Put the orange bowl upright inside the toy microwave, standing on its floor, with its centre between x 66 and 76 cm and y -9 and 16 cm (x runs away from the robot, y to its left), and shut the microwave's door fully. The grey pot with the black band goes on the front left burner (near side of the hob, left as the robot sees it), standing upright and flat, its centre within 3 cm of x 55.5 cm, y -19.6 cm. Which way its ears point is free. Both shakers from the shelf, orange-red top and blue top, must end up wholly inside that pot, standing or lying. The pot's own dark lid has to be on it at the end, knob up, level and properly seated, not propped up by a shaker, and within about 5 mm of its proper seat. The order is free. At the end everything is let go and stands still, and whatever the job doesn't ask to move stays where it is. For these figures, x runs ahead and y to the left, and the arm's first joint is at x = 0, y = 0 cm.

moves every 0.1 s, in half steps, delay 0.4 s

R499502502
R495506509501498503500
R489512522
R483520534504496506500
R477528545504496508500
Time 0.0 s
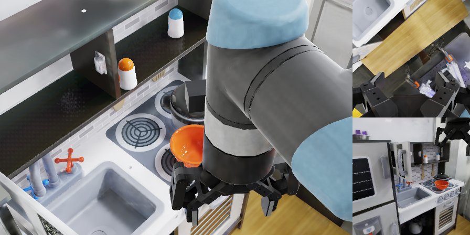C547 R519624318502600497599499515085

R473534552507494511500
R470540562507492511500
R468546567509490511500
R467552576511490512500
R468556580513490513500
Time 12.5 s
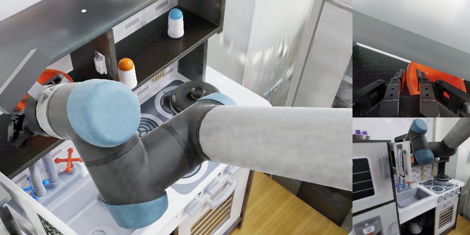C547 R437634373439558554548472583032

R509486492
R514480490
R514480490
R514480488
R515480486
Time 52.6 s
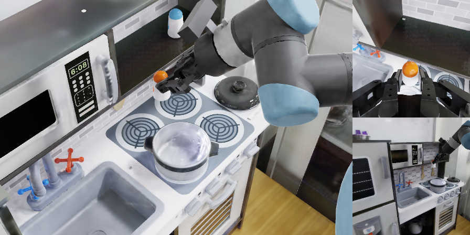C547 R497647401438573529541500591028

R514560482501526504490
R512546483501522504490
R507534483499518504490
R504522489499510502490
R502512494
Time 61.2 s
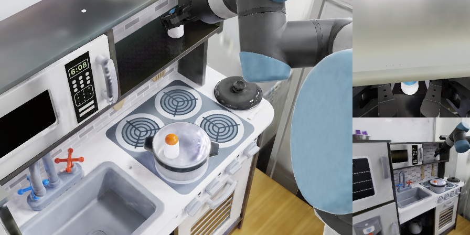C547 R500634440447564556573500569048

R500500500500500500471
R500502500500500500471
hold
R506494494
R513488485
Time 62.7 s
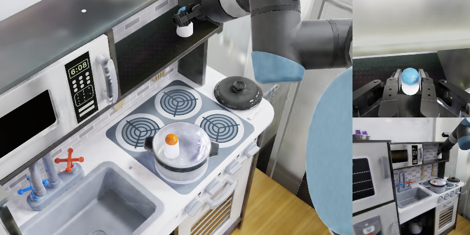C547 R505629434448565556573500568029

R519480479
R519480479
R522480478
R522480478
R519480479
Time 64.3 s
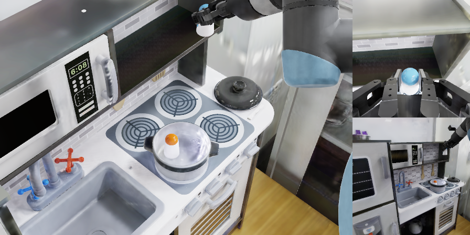C547 R513626423448566555573500569029

R482620393492492491490
R493556449497496497490
R495514488
hold
hold
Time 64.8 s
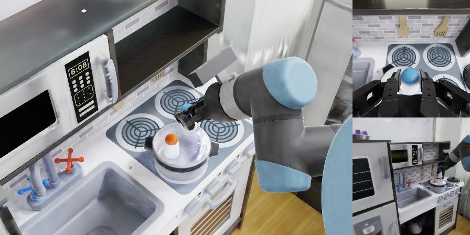C547 R506668394450574545567500574029

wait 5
R500508500
R500518500
R500526500
R500526500
R500526500
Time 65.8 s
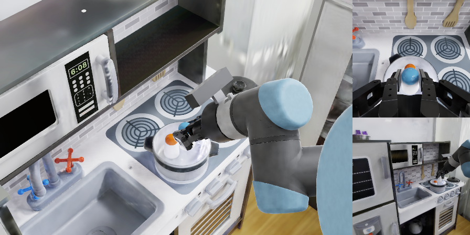C547 R505670393450574545567500575029

R501526498
R501528498
R501528498
R498528499
R497528501
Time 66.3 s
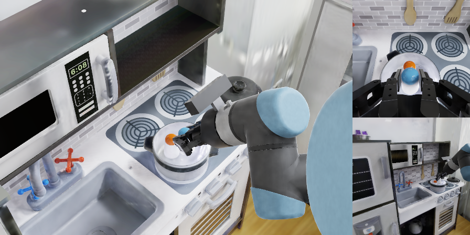C547 R505675393450574545567500575029

R497526501
R497524501
R498518499
R498516499
R500512500
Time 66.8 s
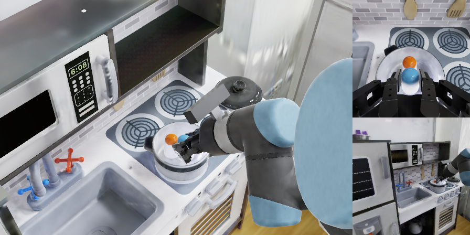C547 R505681393450574545567500575029

R500510500
R500506500500500500514
R500504500500500500510
R500504500500500500510
hold
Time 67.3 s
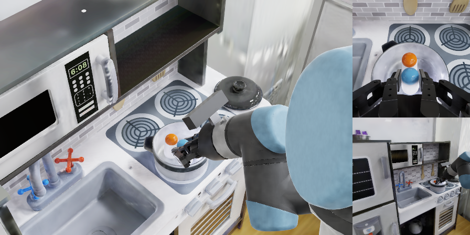C547 R505685393450574545567500575029

hold
hold
R501490498
R503480497
R506472496
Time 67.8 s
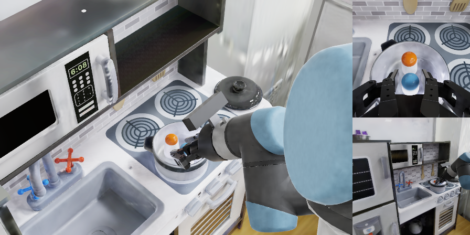C547 R505685393450574545566500575039

R506472494
R506472494
R506472494
R508472494500500500511
R508472494500500500511
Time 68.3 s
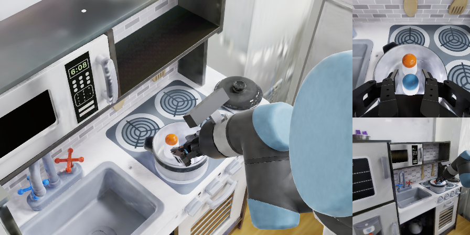C547 R505681393450574545567500575039

R508472494500500500510
R506472494
R504482495
R503490499
hold
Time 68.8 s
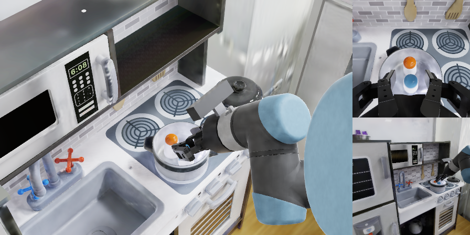C547 R506675392450574545567500575050

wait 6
R511500525500502500500
R543502588500508500500
R589506667500516500500
R634512722500520500500
R660518728500522500500
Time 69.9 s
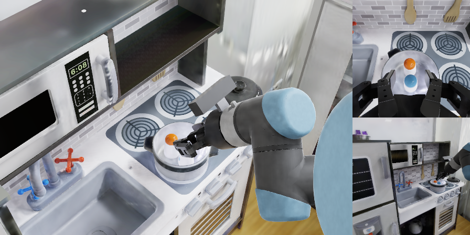C547 R507673392450574545567500574050

R658522694500520500500
R616520628498514499500
R557512558498506499500
R514506515
hold
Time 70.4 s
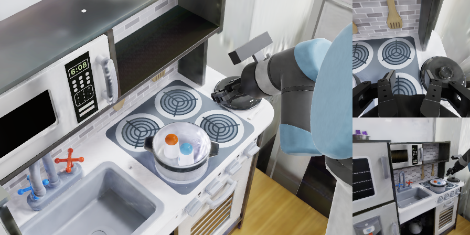C547 R535675435457574552577500564050

hold
hold
hold
hold
R497508503500500500505
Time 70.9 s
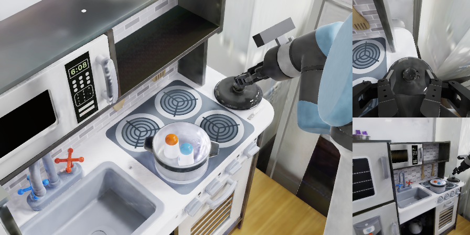C547 R543677442459575552579500562050

R494516504500500500505
R493522508500500500505
R493522508
R493522508
R493522508
R493520508
R493520508
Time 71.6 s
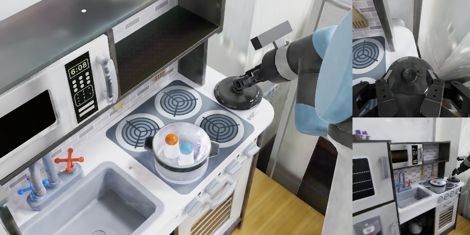C547 R542680444459575552578500562055

R494518506
R494518506
R494512504
R496510505
R497506503
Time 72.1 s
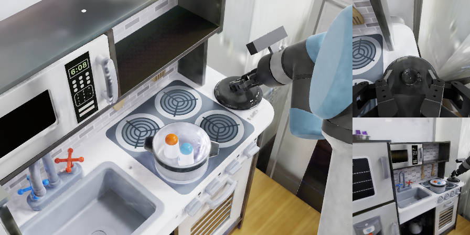C547 R540685445459575552578500562055

R499504502
hold
hold
R500500500499502502460
R500500500499502502460
